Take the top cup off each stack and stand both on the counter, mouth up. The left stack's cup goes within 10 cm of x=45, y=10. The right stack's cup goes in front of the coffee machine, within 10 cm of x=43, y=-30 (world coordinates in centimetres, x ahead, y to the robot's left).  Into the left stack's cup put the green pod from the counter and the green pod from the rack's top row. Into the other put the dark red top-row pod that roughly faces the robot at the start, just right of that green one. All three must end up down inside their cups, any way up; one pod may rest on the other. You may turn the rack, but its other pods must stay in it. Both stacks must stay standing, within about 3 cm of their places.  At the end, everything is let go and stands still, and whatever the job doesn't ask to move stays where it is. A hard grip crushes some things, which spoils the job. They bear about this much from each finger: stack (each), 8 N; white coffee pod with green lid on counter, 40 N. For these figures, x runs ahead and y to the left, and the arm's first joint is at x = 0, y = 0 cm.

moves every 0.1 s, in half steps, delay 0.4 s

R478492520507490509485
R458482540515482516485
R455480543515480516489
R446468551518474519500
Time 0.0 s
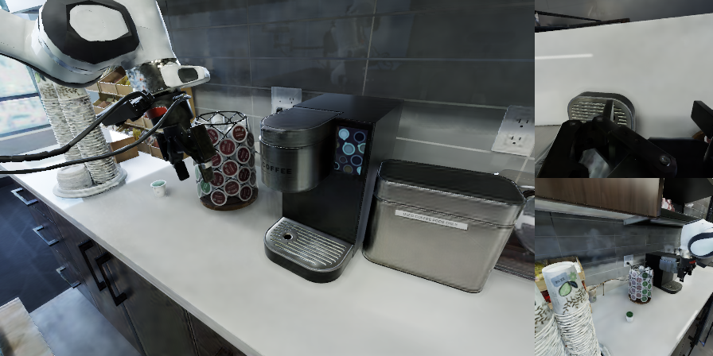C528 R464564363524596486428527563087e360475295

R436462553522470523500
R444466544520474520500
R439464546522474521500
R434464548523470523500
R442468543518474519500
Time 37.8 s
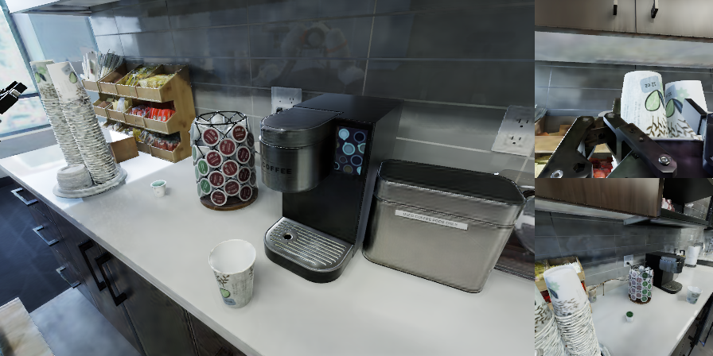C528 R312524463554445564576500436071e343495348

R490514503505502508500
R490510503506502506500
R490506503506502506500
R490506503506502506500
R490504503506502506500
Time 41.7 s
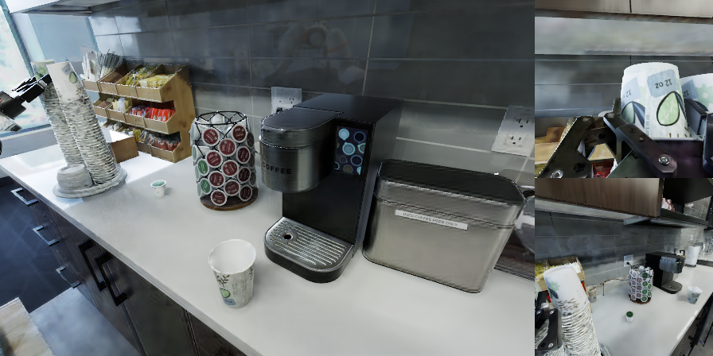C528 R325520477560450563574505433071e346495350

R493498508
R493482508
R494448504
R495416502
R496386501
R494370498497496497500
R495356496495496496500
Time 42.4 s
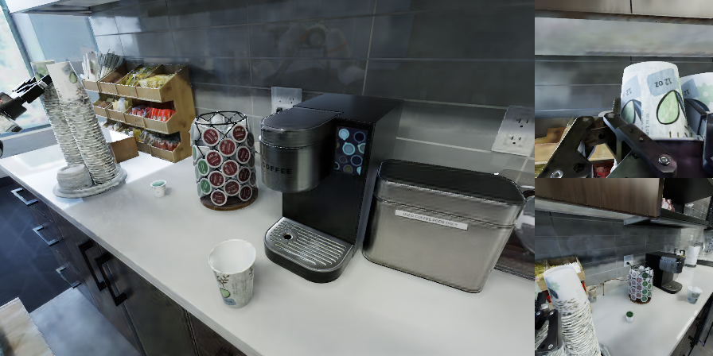C528 R325520477559449562575505434071e346495350

R499350496493498495500
R503394497491500495500
R506440500491500497500
R505482504491500497500
R504504508491500497500
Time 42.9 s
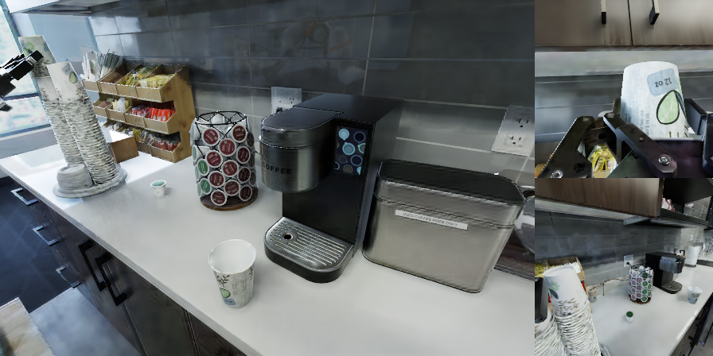C528 R324500476559447561575508435071e347491344

R504510508491500497500
R502508507491502497500
R503506503494502498500
hold
hold
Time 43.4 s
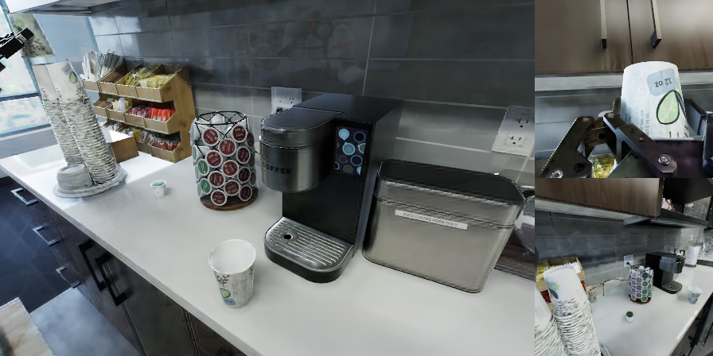C528 R324488475558447562576508435071e349487339

hold
hold
hold
hold
hold
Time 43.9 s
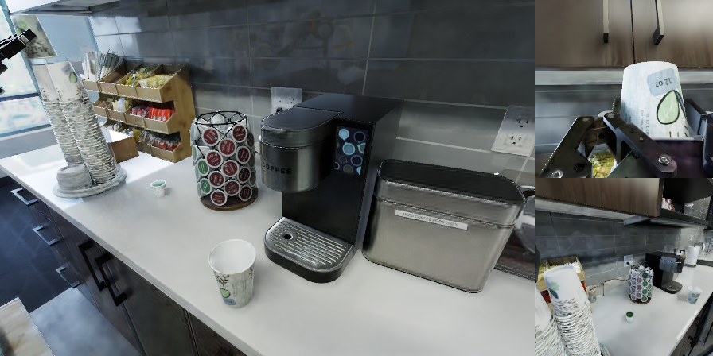C528 R325489476558448563575505434071e349487339

hold
R523490483504496501500
R548480468509492503500
R568470452512488507500
R558472457511488506500
R563464461516484508500
R567460467522478510500
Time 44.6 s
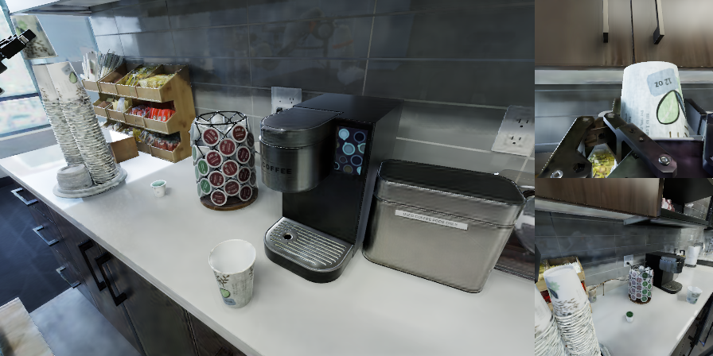C528 R325489476558448562575505434071e350487338

R573458473523476513500
R584450479531472513500
R589440483537466515500
R588450481541466517500
R585462476541466521500
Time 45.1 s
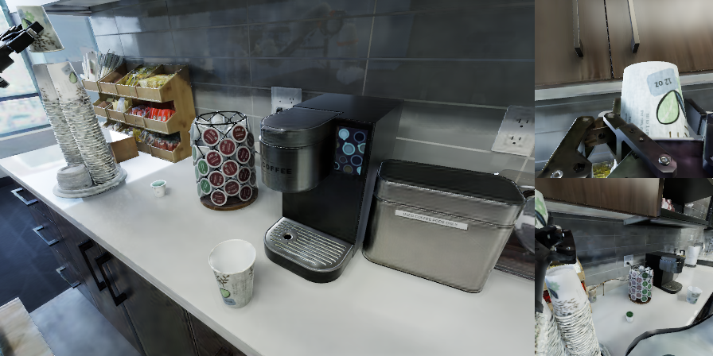C528 R337484470557446562578514440071e354482330

R576484466542470524500
R566500460543474528500
R556516450544478531500
R553526442543482533500
R552540438542486536500
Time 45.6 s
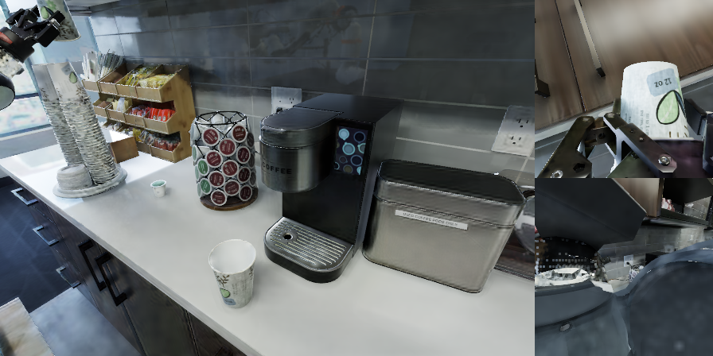C528 R355476467556441558583537457071e357478322

R552546434541488538500
R547550430543490541500
R539554427543490541500
R520534444532492529500
R518536445530494528500
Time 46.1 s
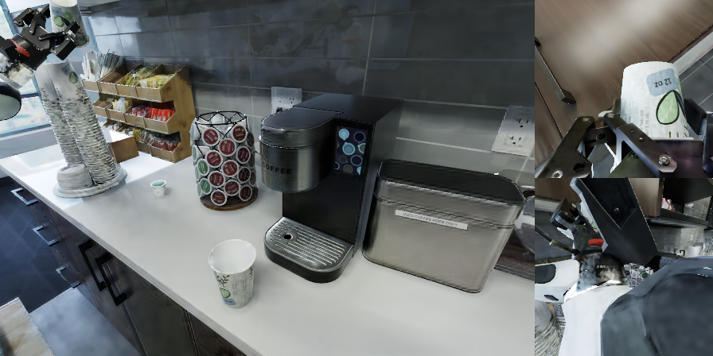C528 R367482460563440549576561477071e358478320

R521540442531494531500
R516532450527496525500
R515538446528496527500
R517546440530496530500
R514536450527496525500
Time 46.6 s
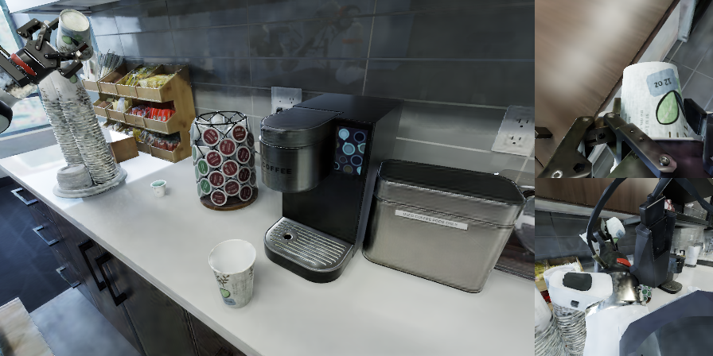C528 R374492450574447541560580493071e357478319

R515540446529498525500
R519546443532498529500
R513538452527498525500
R513542452529498525500
R516548449532498529500
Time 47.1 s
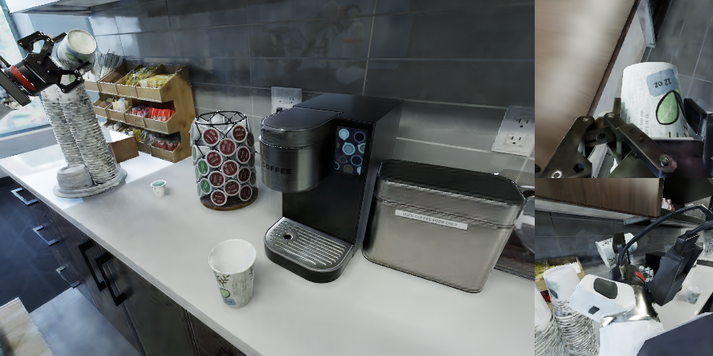C528 R379502442583457535544589506071e357477317

R514538456528498523500
R514546454530500524500
R517552453533500527500
R512544462530500524500
R513548464532500524500
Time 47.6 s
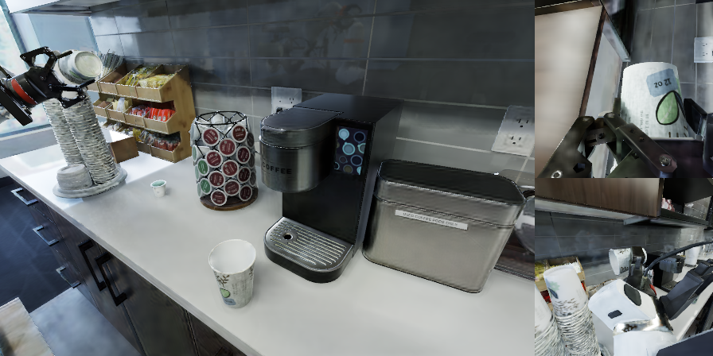C528 R384513434590468529527594520071e356477315

R515556463535500527500
R512546472528498523500
R515552471530500524500
R519560471535500527500
R517548476530500524500
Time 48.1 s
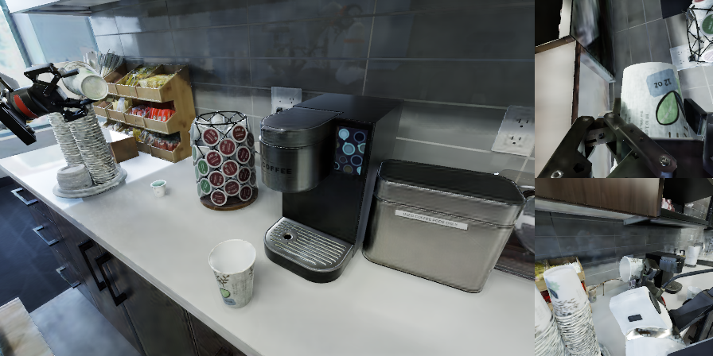C528 R388524426595478522513593535071e356477315

R521554478532502524500
R525562477535506526500
R523550483530504522500
R525558484532506522500
R524568485535508526500
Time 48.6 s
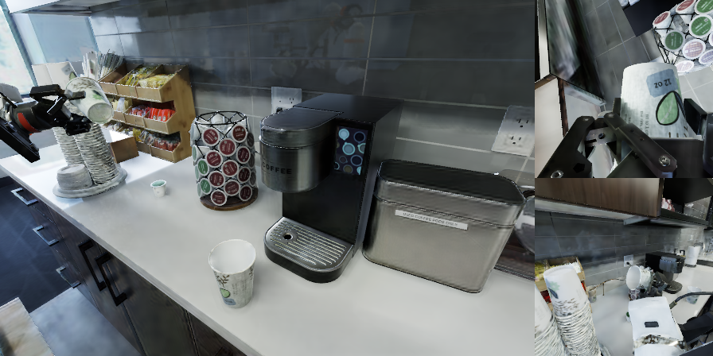C528 R390536420598490518499586550071e356477314

R520554490529508519500
R520562492533510520500
R521572495536512524500
R517560500529508519500
R520566499531510520500
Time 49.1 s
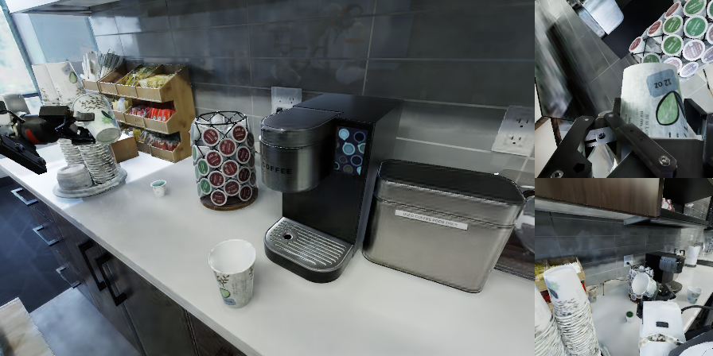C528 R394547416599502513490575566071e357477315

R521574495534512523500
R517560495527510518500
R521566495531512520500
R522574493534512523500
R518558496527510518500
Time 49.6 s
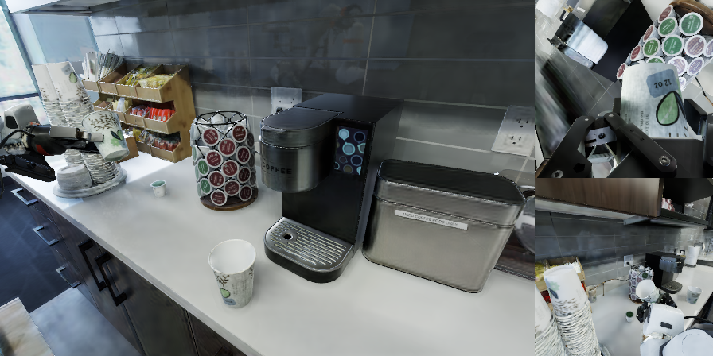C528 R397559414599513509485560579071e358477317

R520564490529512519500
R522572487535514521500
R518558492528512517500
R523564485531512520500
R524572481534514523500
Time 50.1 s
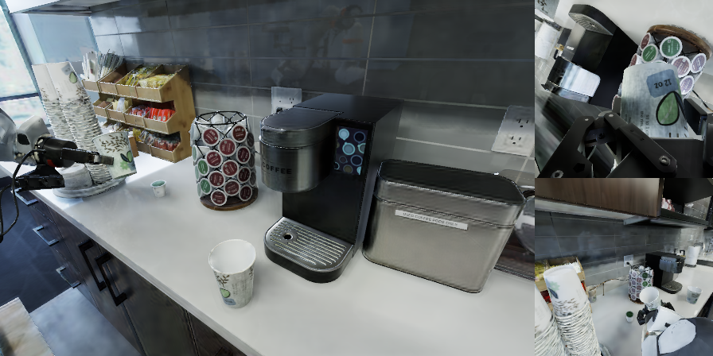C528 R400572411597525506484542589071e359478319

R520554486527512518500
R523558478528512517500
R521562476530512517500
R520558475528512517500
R519556482523510513500
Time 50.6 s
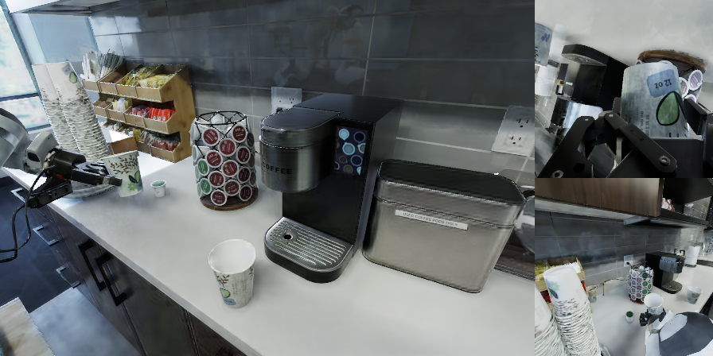C528 R403584408593537505486523596071e361478320

R516550491516506508500
R513544498513502505500
R513542505512500502500
R512536507510500502500
R514530509508500501500
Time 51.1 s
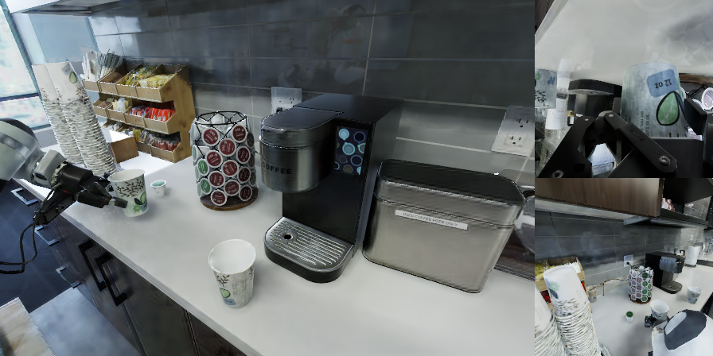C528 R406596403588546503493507599071e362478320

R513524511
R512522513
R512522515
R510522514503496497500
R510520514
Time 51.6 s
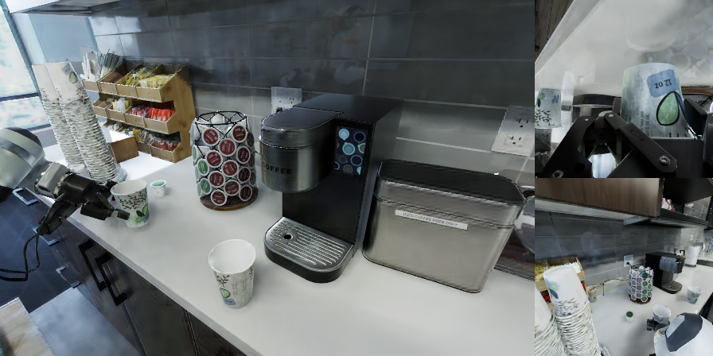C528 R407603401587549503495502600071e363479323

R511514517503496497516
R511508517503496497516
R510504519503496497513
R510502519
R510500519
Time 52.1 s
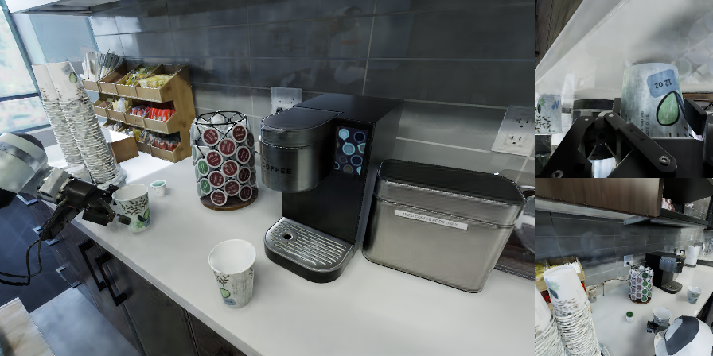C528 R407607400587550503495501600073e364479326

R510500519
R509502516
R504502512
R501502509
R498500506
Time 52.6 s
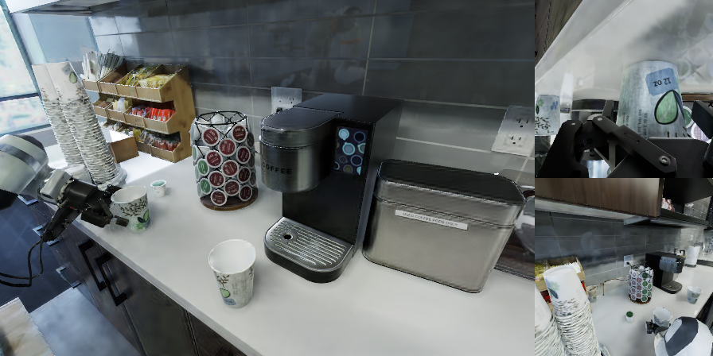C528 R407607401587549504494501600088e364480326

R497500503
R496498501
hold
hold
hold
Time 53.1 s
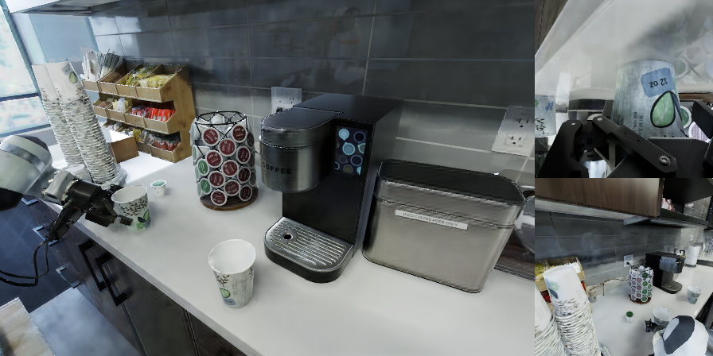C528 R409608403587549505494500600088e364480328

R501498496
R501498496
R501498496
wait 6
R474482495
R449468494
R424454492
R434458493
R422444499498502506500
R409434503495502509500
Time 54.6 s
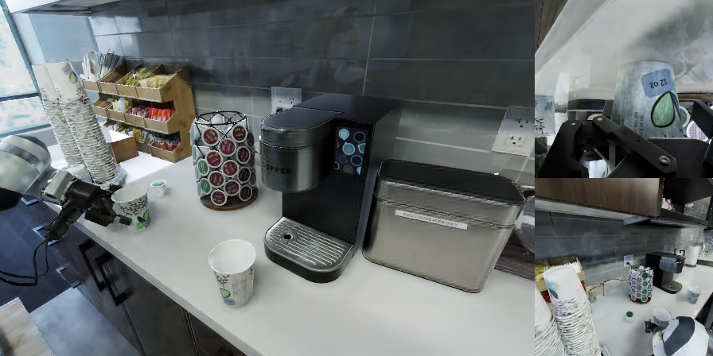C528 R407607403587548506493500600088e364480327

R420428528487504523500
R432428552483504534500
R462436571482506544491
R479448582482506551491
R498464587483504553494
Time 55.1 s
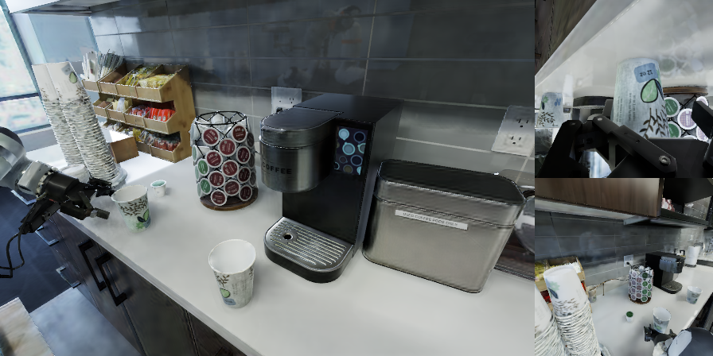C528 R393600403586551505495499600088e360478322

R510474589486502557500
R521484588490498558500
R526490588492496557500
R535496587495494556500
R539502586497494556500
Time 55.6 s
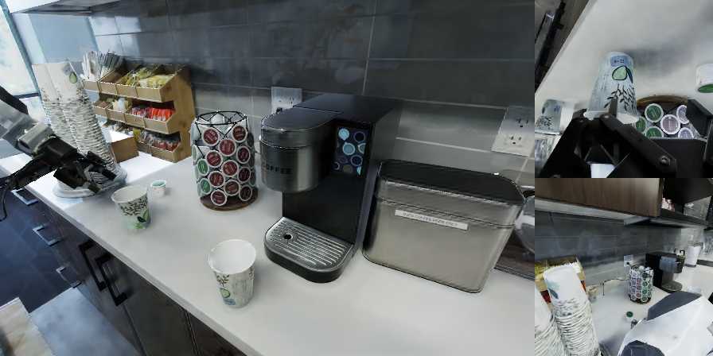C528 R386589414571571496498507600078e361477318

R545506587500492558500
R551510589503492556500
R556516586506492555500
R553520583506492549500
R543520571505492540500
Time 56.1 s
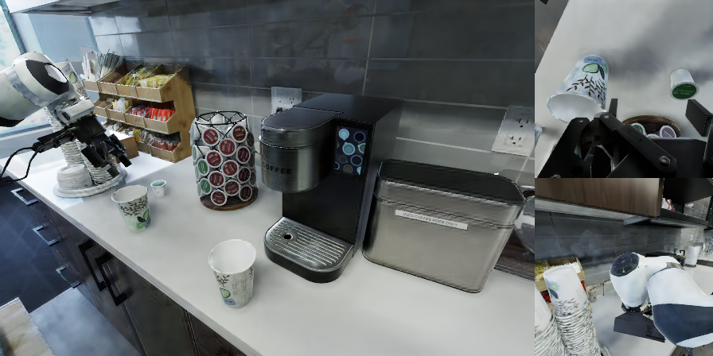C528 R392586427543590494495509599078e365478321

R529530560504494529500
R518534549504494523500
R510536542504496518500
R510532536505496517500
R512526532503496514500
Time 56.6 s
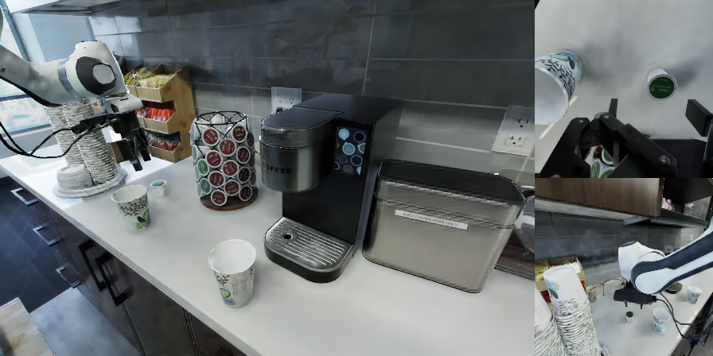C528 R402588437515599497491505599078e372481328

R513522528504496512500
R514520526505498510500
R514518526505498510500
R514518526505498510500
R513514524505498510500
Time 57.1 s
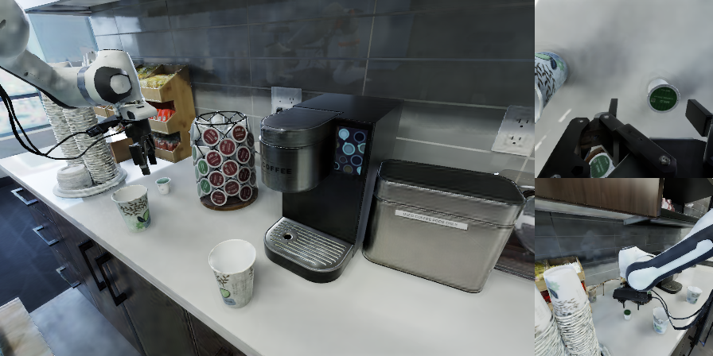C528 R404593441506600497489503599078e375484334

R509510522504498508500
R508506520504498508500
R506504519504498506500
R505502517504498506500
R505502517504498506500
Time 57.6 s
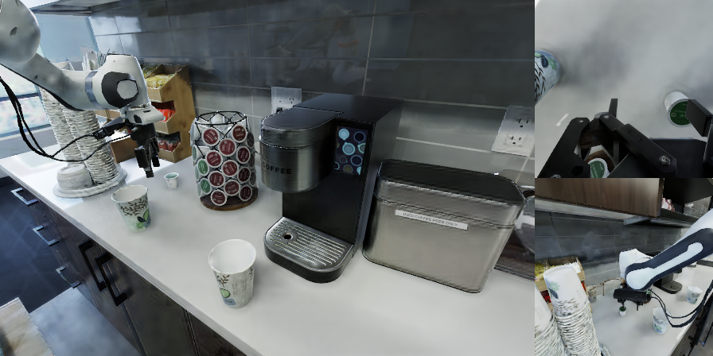C528 R405596443503600498488502599078e376485336

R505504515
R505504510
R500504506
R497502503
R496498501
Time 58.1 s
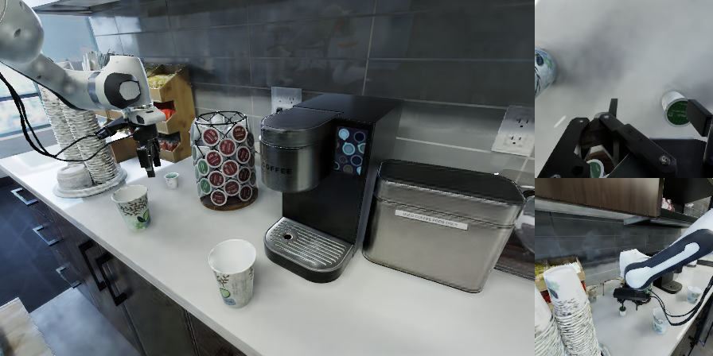C528 R406596444501600499488501599078e377485337

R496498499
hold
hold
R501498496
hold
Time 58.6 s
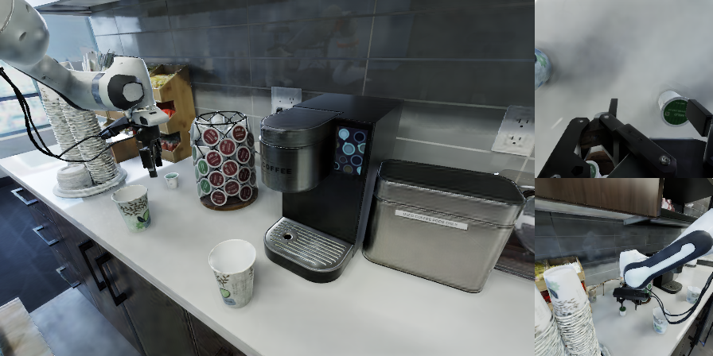C528 R406597445500600500487500599078e378486338

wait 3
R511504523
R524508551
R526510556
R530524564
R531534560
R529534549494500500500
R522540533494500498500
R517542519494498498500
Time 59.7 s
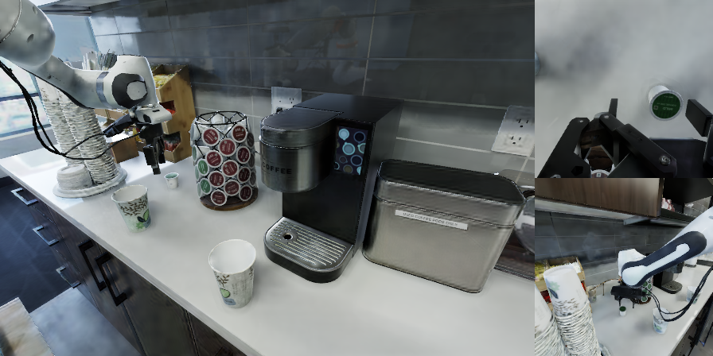C528 R408596450500600502487498599078e379488340

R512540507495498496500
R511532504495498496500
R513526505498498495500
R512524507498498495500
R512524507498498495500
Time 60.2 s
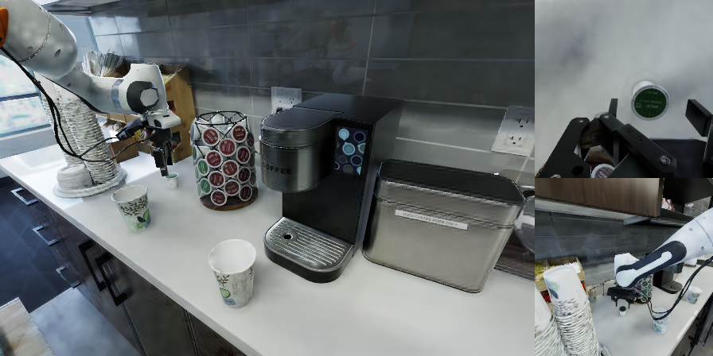C528 R410602457498600502488498599078e382494347

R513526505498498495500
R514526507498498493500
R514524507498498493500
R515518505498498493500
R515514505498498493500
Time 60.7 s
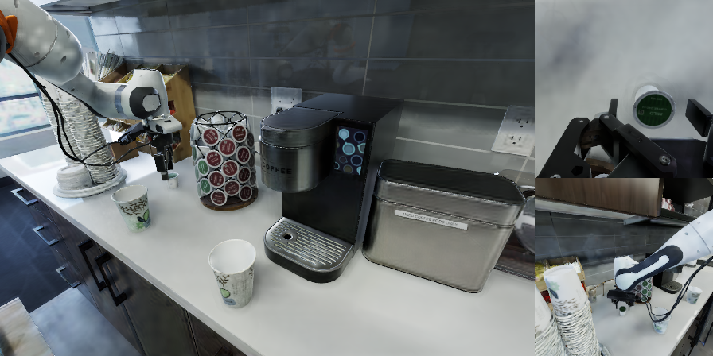C528 R410606457497600500488499599078e383495349

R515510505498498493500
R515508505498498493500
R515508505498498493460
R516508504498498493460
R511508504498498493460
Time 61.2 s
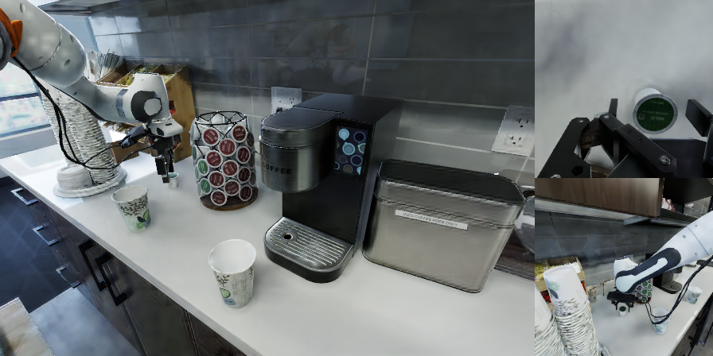C528 R410609457497600500488499599078e383496350

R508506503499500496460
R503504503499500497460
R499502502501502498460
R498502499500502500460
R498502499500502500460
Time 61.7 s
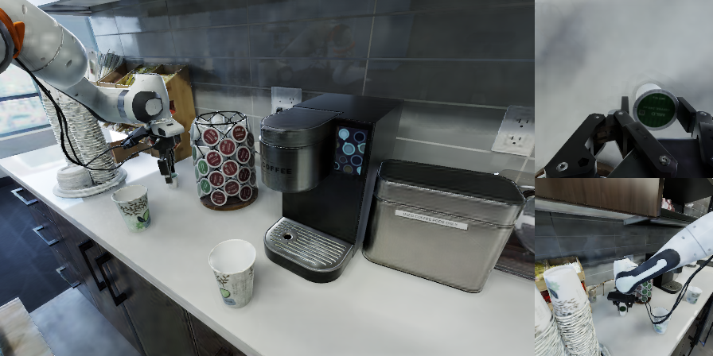C528 R412609457499600500487500599052e384497351

hold
hold
hold
hold
hold
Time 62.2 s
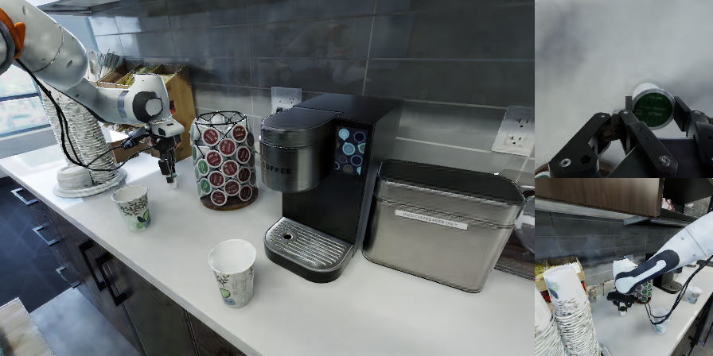C528 R412609458500600500487500599048e383497351

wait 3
R498458482
R495414466
R492382433
R488358398
R486386403
R481398381
R477410364
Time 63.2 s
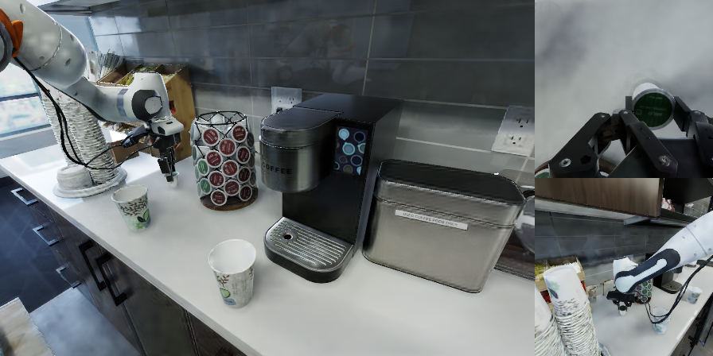C528 R412606458501600500488500599048e383495349

R474422359500496506490
R476428361500496506490
R474432367500496506490
R477450394500496506490
R476456396500496506490
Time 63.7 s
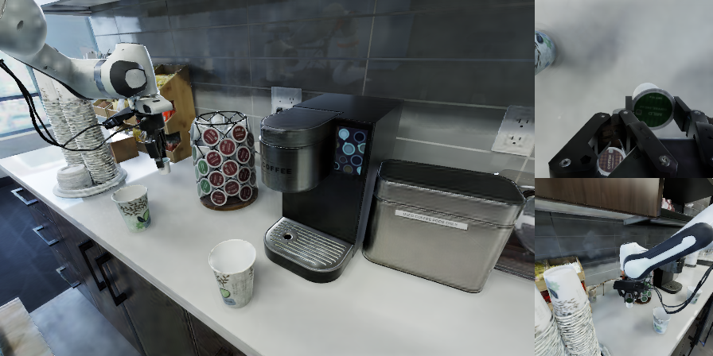C528 R412588444503600500489500599048e377485335

R475462393500496506490
R476464389500496506490
R478466403502494507490
R478472409502496507490
R477480417502496507490
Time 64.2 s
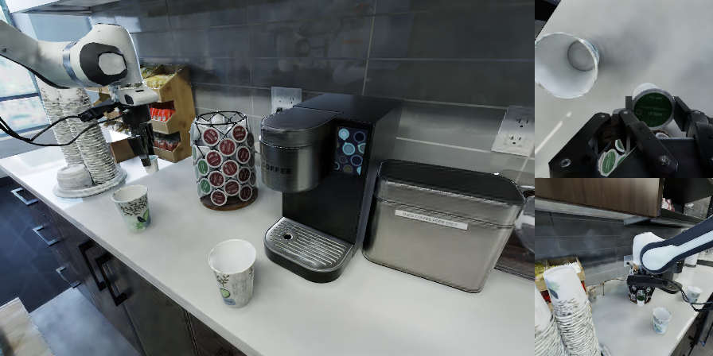C528 R410579428503600500489500599048e371478319

R479486424501496504490
R480488431501496504490
R481488440501496504490
R483488447501496504490
R485488452502496505490
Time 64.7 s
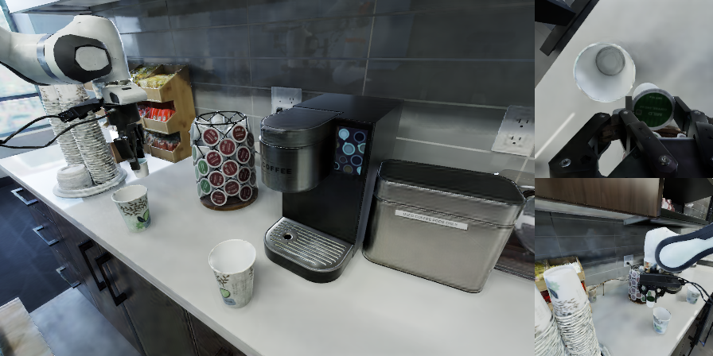C528 R409576415502600500490500599048e366475307

R486488457502496505490
R488488457502494507490
R487488459502494507490
R487488466502496505490
R487488472502496505490
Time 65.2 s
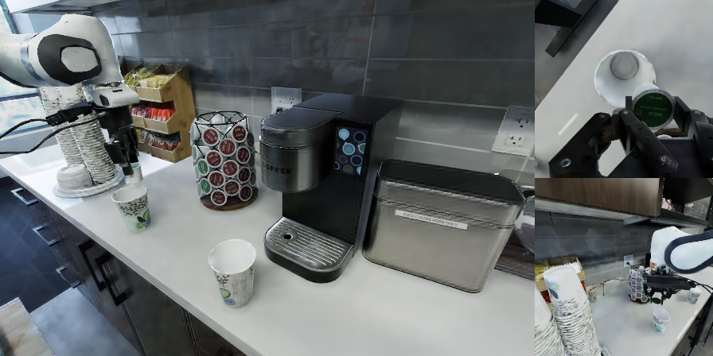C528 R407576408503600499490501600048e364475302

R487486476502496505490
R488488481502496505490
R490488481501496504490
R490488481501496504490
R491488484
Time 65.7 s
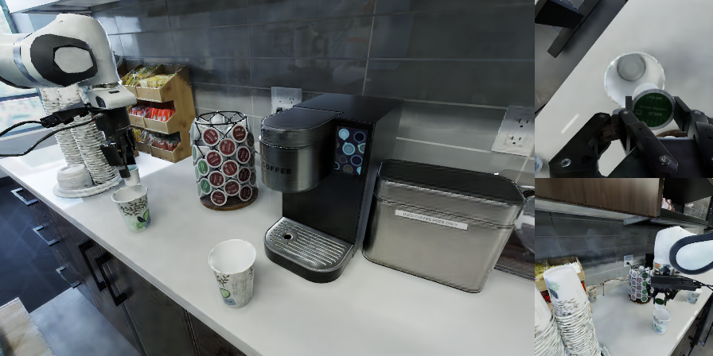C528 R407576405502600499490501600048e362475299

R492490487
R494494494
R494500498
hold
R501504503
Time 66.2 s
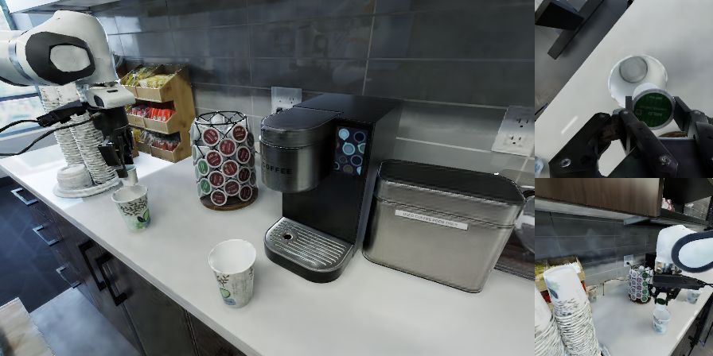C528 R407575403500600500489500599048e361475297

R503502503
R503502503
R503502503
R502502505
R501502504
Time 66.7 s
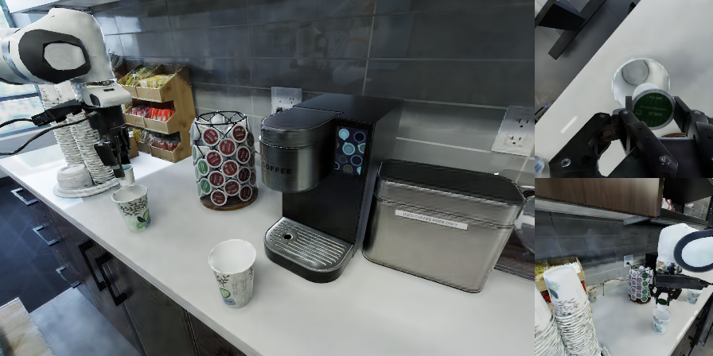C528 R406574402500600500488500599048e360475295

R501502504
R502502505
R502500505
R502500505
R502498505
R502498505
R502498505
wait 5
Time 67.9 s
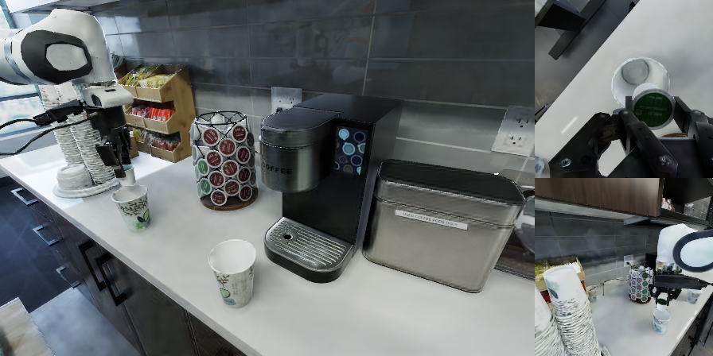C528 R406575402500600499488501599048e361475296

R498522493
R495540490
R495554485
R495552485
R497548486
R497540490
R497534490
R497530490
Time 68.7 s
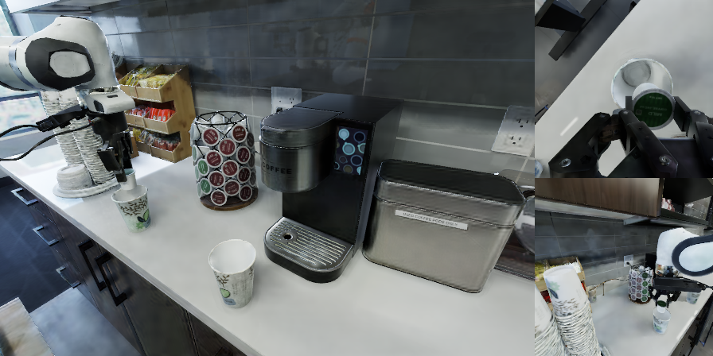C528 R406579402500600499488501599048e361475297

R496526492
R498520493
R498520493
R498522493
R498520493
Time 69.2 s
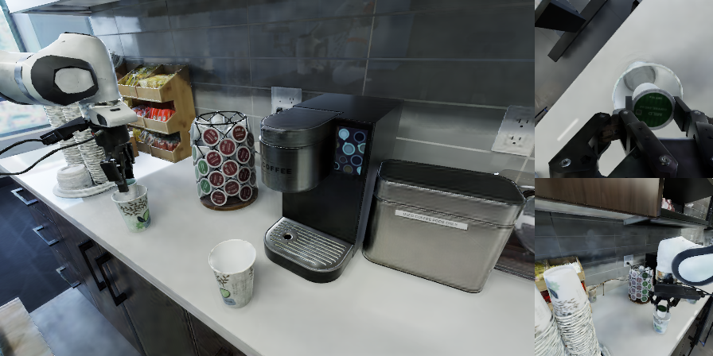C528 R405585401500600499488501599048e362475299

R498516493503500499514
R498512493503500499505
R498508493503500499505
R498506493
R498506493
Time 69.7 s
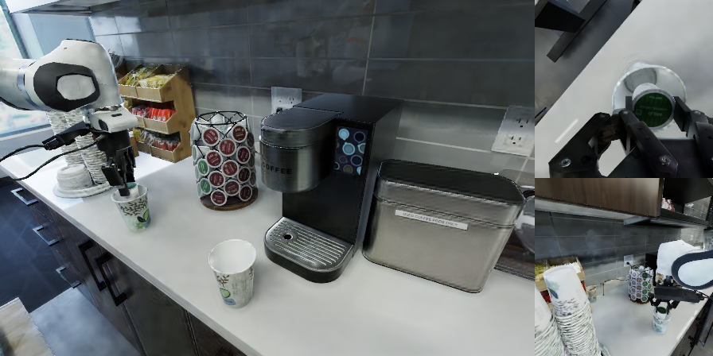C528 R405588401500600499488501599048e362475300

R498506493
R498502493
R498498495
R498496495
R499494497
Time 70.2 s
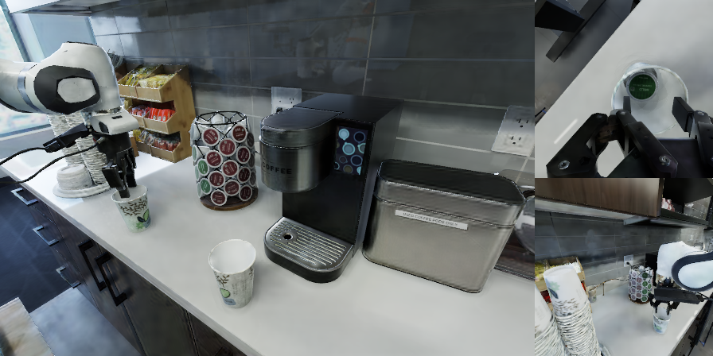C528 R405589401500600499488501599052e363475300

R499496497
hold
hold
hold
hold
